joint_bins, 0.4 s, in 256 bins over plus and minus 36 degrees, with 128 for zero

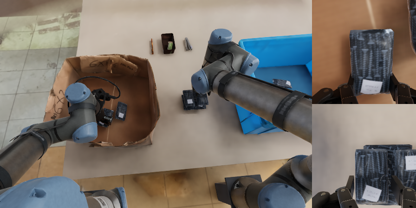R joints -63 -106 -108 -70 97 -154, 471 -223 89, -26 0 -97, 1 100 -1, 56. L joints -79 -95 -138 -39 89 31, 384 281 23, -3 -2 -100, -36 -93 3, 48. Camera 119 55 835, 39 -5 -92, -9 -100 2

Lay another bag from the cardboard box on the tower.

128 129 128 127 128 128 189 127 134 130 121 128 127 22
